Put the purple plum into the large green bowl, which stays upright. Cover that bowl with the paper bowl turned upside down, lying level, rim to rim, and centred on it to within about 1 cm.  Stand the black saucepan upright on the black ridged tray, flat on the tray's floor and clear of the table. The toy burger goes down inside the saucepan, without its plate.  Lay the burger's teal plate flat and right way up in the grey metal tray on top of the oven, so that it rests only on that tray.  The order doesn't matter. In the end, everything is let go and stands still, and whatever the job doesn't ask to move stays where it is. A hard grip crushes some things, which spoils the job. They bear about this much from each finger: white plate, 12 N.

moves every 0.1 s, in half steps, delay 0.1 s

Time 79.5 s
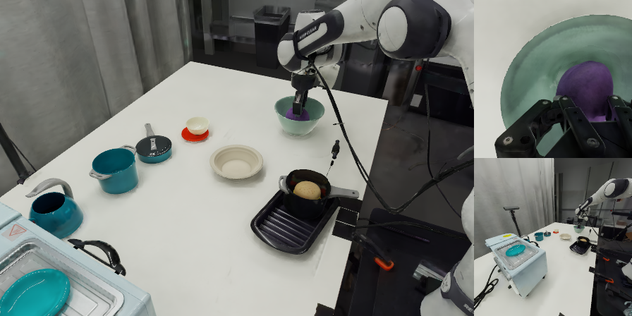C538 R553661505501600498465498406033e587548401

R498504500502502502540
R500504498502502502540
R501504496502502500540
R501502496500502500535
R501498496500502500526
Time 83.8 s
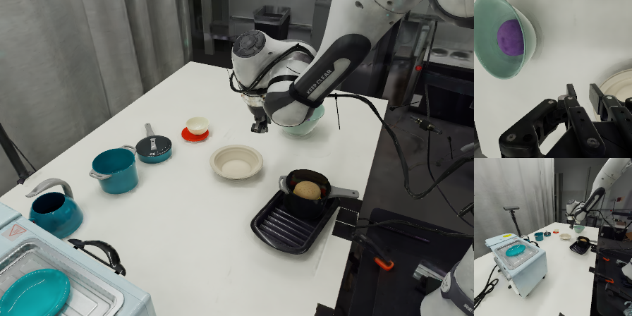C538 R521641462518586547468550420024e577519363

R453482449530498486500
R461482462524498489500
R457484460526498489500
R455484459528498490500
R448484452530498488500
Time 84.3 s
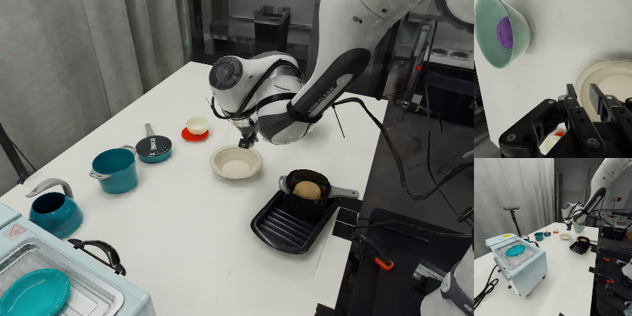C538 R513641451522579557471561427024e574518357

R456486466524498489500
R449488463526498489500
R445492462528498490500
R436496455532498488500
R442500470526496489500
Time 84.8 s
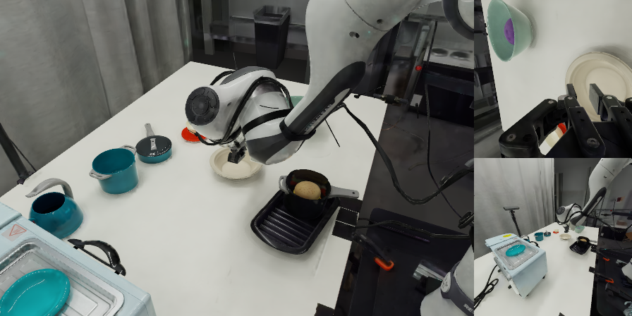C538 R507639440526570567474572435024e571519352

R434502467526496489500
R428502468528496490500
R420502463532498488500
R429502474527496492500
R429520476525496493500
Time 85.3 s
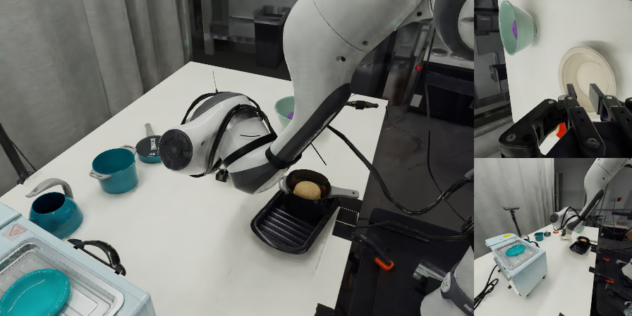C538 R500640428530560575478580444024e564522348

R435532485521496493500
R439538490521498493500
R441536492519498495500
R447536501517496496500
R454534510513496496500
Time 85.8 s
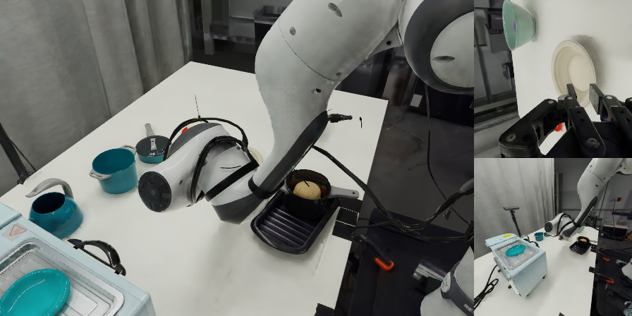C538 R494646421532552579481586452024e556527345

R463530517510496497500
R467526520510496497500
R467522518508496499500
R467520518508496499500
R467520518508496499500
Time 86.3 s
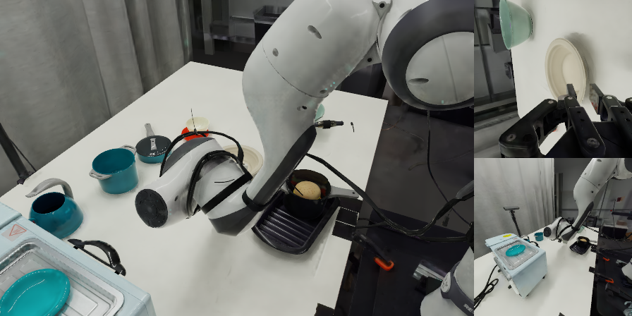C538 R493651421532550580482586453024e552531345

R467522518508496499500
R468518516508496499500
R468514516506496499500
R468508516506496499500
R468504516506496499500
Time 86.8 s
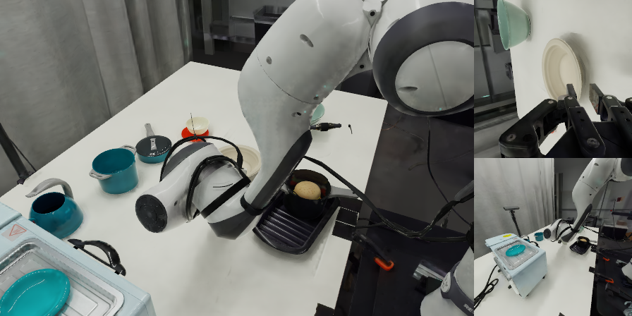C538 R493653421533550580482587454024e550533345

R470504516506496499500
R470504514506496499500
R476504513506496499500
R483506510
R491504505
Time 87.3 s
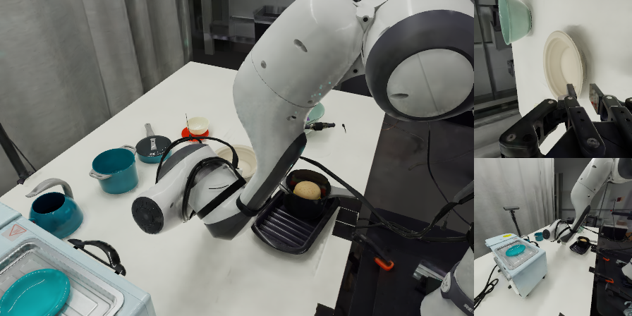C538 R490653423531548582483588455024e549535346

R496502501
hold
R502496500
R504496499
R504496499
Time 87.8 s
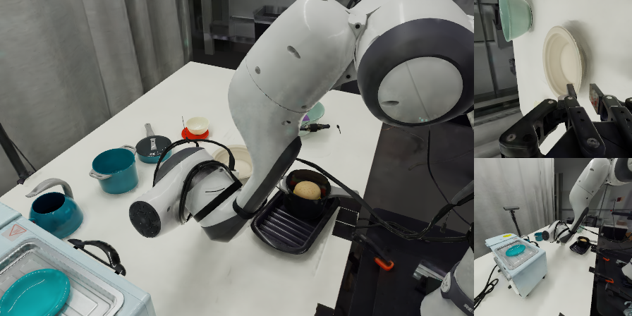C538 R489654423531547583483588456024e547536346

R505496497
R505496497
R505496497
R504496499
R504496499
R507522505
R511548512
R517556527
R515560540
R514552546
R509542550
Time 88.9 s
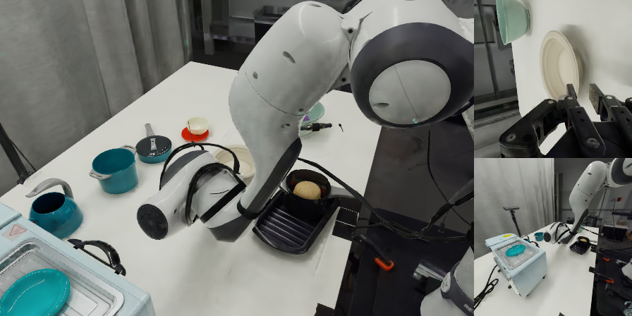C538 R492658426532547583483589457024e547538348

R506532545
R502528541
R499524536
R498524532
R496520530
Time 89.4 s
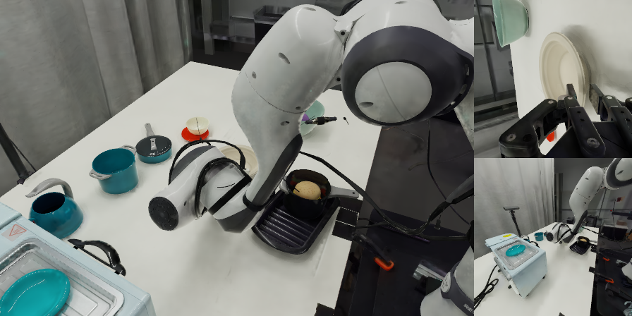C538 R495661433532547582483588456024e546539351

R496516528
R495508524
R493502519
R492494517
R492488515
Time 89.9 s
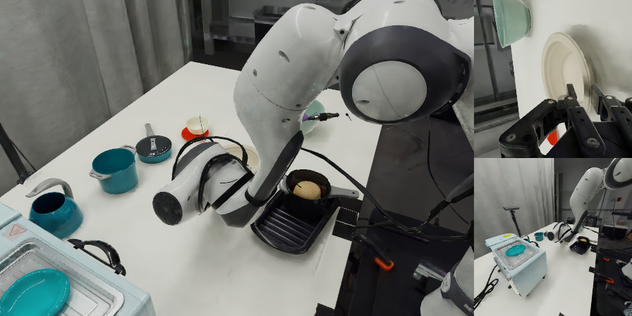C538 R496661436533546582483589457024e547539352

R494478517
R495470520
R499464522496496499490
R503460525496496497490
R507460525494496497492
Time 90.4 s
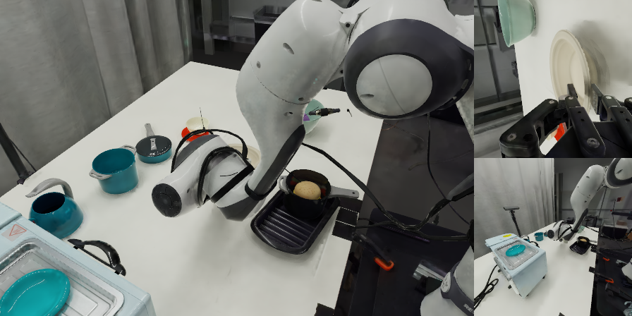C538 R496657439532546583481589458018e548537352

R511460526494496497500
R511464526494496497500
R511470526494494497500
R508486515495494495500
R503502505493494495500
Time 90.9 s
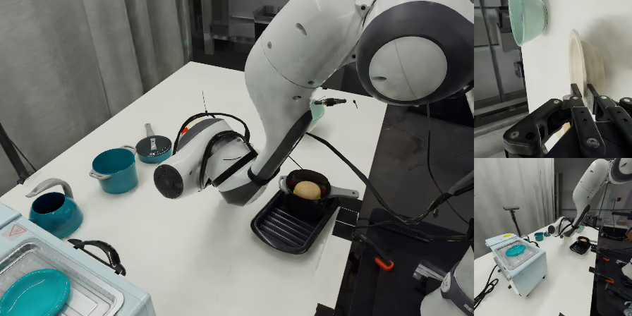C538 R497649444532546583480589459014e551534353

R500508498493494495500
R498510498494494497500
R498508500494496497500
R496506499494496497500
R496504501494496497500
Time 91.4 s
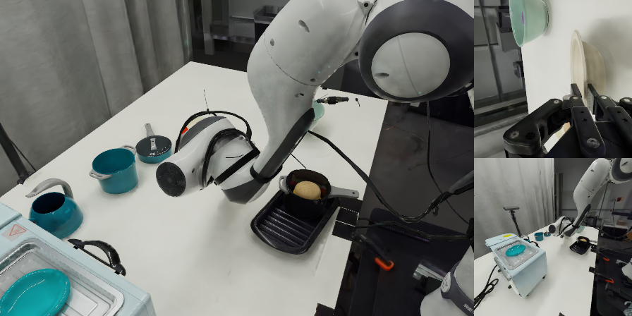C538 R498649444532546583481589458014e552533353

R496504501494496497500
R498504502496496497500
hold
hold
hold
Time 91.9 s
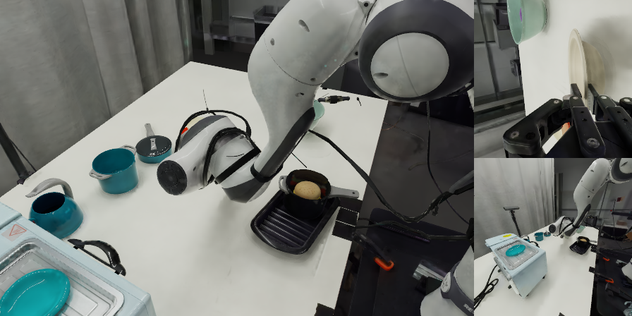C538 R497650444531548582483588456014e552533353

hold
R499498496
hold
hold
hold
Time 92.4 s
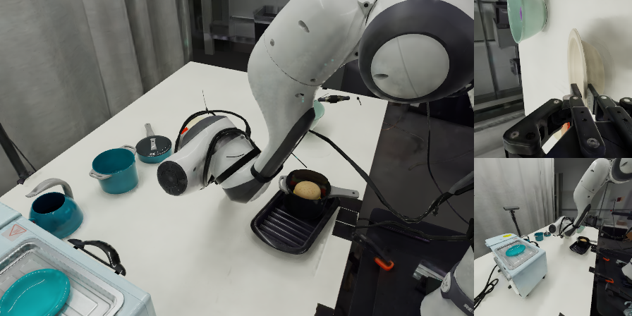C538 R497650444531547583483588456014e552533353

hold
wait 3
R502500498500502500487
R502500498500502500487
R502500498500502500489
hold
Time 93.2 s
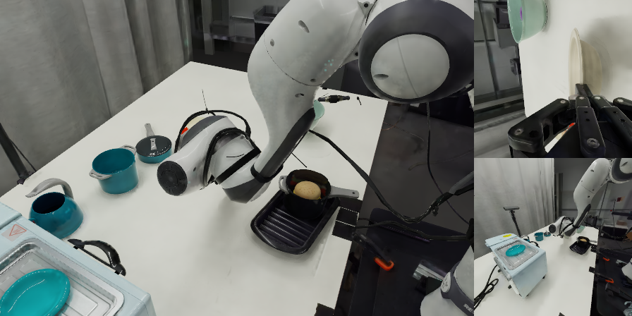C538 R497650444531547583483588456001e552533353

hold
hold
hold
hold
hold
